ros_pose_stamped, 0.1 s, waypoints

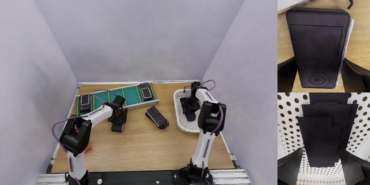R 415 -409 25, 15 2 -99, 9 -100 0, 72. L 361 121 24, 32 -5 -95, -15 -99 0, 76. Camera -66 -8 887, 62 -3 -78, -5 -100 -1
right_pose: {position: {x: 0.4145, y: -0.4090, z: 0.0247}, orientation: {x: -0.996, y: -0.043, z: -0.074, w: 0.005}}
right_gripper: {position: 0.0722}
left_pose: {position: {x: 0.3607, y: 0.1212, z: 0.0237}, orientation: {x: 0.984, y: -0.073, z: 0.161, w: 0.011}}
left_gripper: {position: 0.0764}

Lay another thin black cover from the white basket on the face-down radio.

right_pose: {position: {x: 0.4146, y: -0.4094, z: 0.0235}, orientation: {x: -0.997, y: -0.040, z: -0.070, w: 0.006}}
right_gripper: {position: 0.0491}
left_pose: {position: {x: 0.3600, y: 0.1212, z: 0.0831}, orientation: {x: 0.984, y: -0.073, z: 0.162, w: 0.012}}
left_gripper: {position: 0.0606}
